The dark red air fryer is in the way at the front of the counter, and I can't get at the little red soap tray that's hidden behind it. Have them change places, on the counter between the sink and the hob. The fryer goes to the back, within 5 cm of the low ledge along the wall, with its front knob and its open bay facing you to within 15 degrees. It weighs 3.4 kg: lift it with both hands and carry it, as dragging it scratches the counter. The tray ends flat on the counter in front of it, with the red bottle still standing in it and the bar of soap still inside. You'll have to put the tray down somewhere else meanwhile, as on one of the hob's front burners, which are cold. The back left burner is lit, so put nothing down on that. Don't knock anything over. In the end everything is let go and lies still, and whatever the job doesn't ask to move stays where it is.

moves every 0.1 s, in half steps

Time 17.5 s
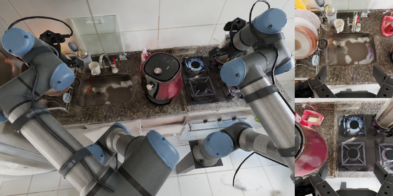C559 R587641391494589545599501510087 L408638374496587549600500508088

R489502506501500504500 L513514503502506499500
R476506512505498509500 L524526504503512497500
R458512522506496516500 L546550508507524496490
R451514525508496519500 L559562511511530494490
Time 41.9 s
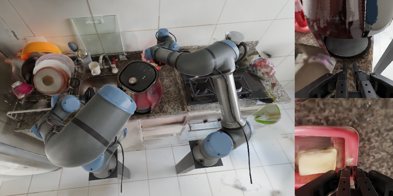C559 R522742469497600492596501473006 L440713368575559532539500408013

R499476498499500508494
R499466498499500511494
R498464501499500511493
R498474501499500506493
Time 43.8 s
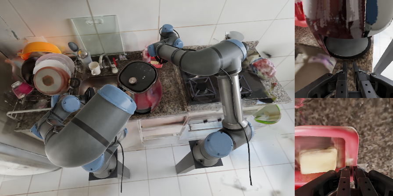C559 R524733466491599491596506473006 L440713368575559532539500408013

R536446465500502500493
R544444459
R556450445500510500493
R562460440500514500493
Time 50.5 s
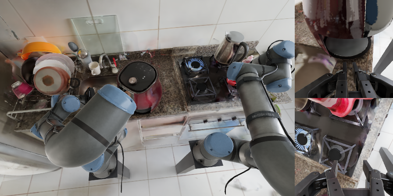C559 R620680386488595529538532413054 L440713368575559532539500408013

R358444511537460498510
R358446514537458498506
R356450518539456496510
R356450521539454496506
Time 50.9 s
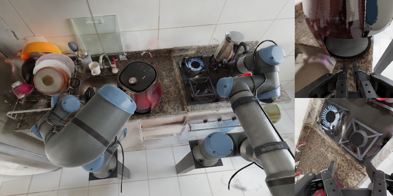C559 R594670389479586547559549436064 L440713368575559532539500408013

R356450521541454497511
R358450520540454498506
R356450518540454498511
R358450520539454496505
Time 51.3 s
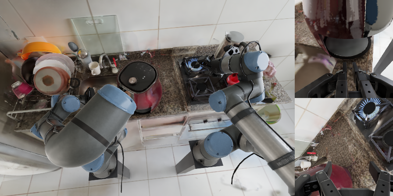C559 R571662392466574558573559466073 L440713368575559532539500408013

R355452519539456496510
R356454518537458498505
R354466518534462497508
R352474516531464497500
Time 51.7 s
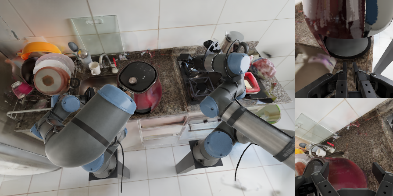C559 R544653396451560563578562502083 L440713368575559532539500408013

R350492513526470497500
R353500511522474498500
R371508508517482499500
R390510508514484498500
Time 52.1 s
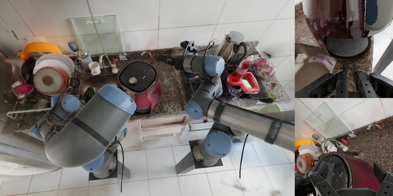C559 R515652398440551562577559525086 L440713368575559532539500408013

R423508504510490499500
R446508504506492501500
R474502501
R490502501
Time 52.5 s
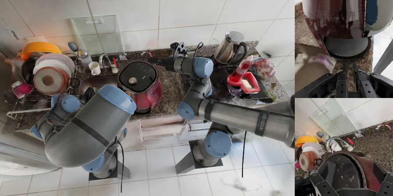C559 R506653399438549561576558531086 L440713368575559532539500408013

hold
hold
hold
R500512500 L512498505
R497526500 L526498509
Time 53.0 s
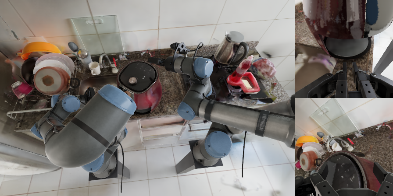C559 R506654399437549561575558531086 L441713369575559532539500408013

R496544501 L547498518
R494552499 L556498521
R494554499 L560496523
R496552498 L556496521
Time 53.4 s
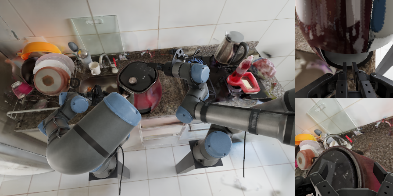C559 R505663399437549561575558531086 L451712372575559532539500408013

R493538498 L544498518
R492528496 L534498513
R489512496 L516496507
R492508496 L508492501
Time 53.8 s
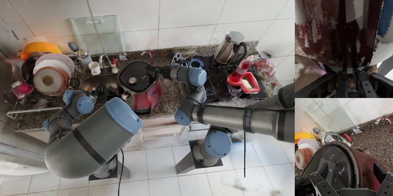C559 R503667398437549561575558531086 L456712374575559532539500408013

R493502498 L500492500
R495502497 L500490500
R496500498500498497500 L498494501
R496500498 L500496500
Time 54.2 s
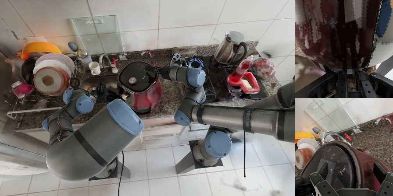C559 R502667398438549561576558531086 L456711374575559531539500408013

R496500498 L500496503
R497498497 L500496503
R497498497 L501496504
R495498497 L501496504
R496498498 L503496503
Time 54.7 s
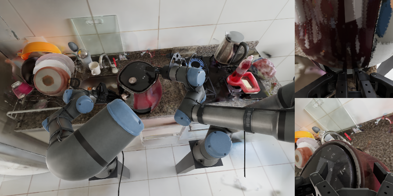C559 R502668398438550561576557531086 L456711374574559531539500408013

R495498497 L501496502
R495498497 L503496503
R495498497 L503496503
R495498497 L503496503
R495498497 L503496503
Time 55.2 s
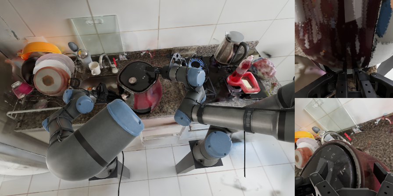C559 R502668398438550561576556531086 L456711374574559531539500408013

R496498495 L503496503
R496498495 L503496503
R496498495 L503496503
R495496497 L503496503
R495496497 L503494503
R495494497 L504492505
R495492497 L504490505
R493488495 L504486505
R493484495 L504482505
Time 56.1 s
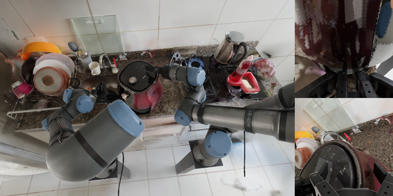C559 R503667398439550561577556531087 L456710374574559531539500408013

R493482495 L504480505
R493480498 L505480506502498499500
R493480501 L506480508
R494480505500496503500 L507478512
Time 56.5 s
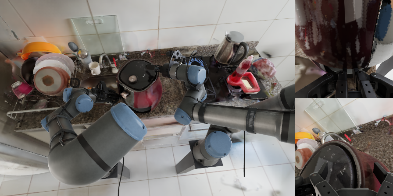C559 R503664399439550561577556531087 L456707375574559532539500408013

R494480508500494503500 L509478514502496499500
R494482515500492503500 L511478519502494499500
R495482519501492502500 L514478523503494497500
R496488524501492502500 L516482526503494497500
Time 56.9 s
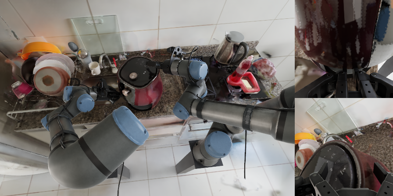C559 R503662403437549560576556533087 L458705377573559534542500409013

R496490524501490502500 L516484526503494497500
R496492527498490501500 L516486526502492499500
R495492519498492501500 L515488521502494499500
R495494519498492501500 L515490521502494499500
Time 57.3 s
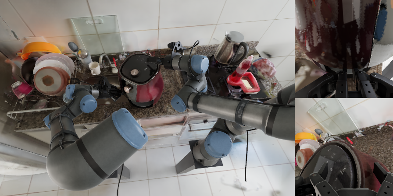C559 R504661408435550557574556536087 L459704381572559537546500411013

R495496519500490503500 L515492524503494497500
R495496525500490503500 L517492527503494497500
R495496519500492503500 L516490523503496497500
R494498518500492500500 L515490521503496497500
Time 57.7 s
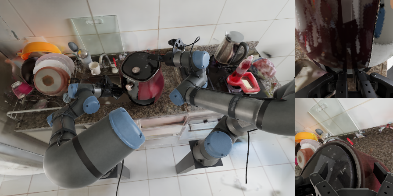C559 R505661413432549555573557539087 L461704384570559539549500413013

R494498521500490500500 L516490523503494497500
R495496525500490500500 L517490527503492497500
R495498519500492503500 L516490523503494497500
R494496518500492503500 L515490521
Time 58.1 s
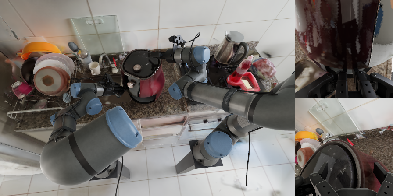C559 R505661417431549553572556542087 L463704388569559542552500415013

R494498521500490503500 L516488523503496497500
R495496525498490501500 L519488526503494497500
R495498519498492501500 L516486523502494499500
R494498518498492501500 L518490522503496497500
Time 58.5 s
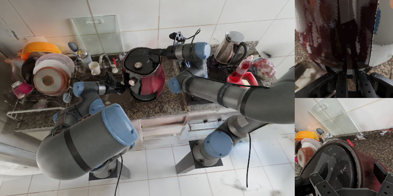C559 R506661423429549550570557544087 L465704391567559544555499417013

R495498519500490500500 L518488524503496497500
R495498525500490500500 L519488529504494499500
R495496519501492502500 L519486523
R494498518500490503500 L515488521503496500500
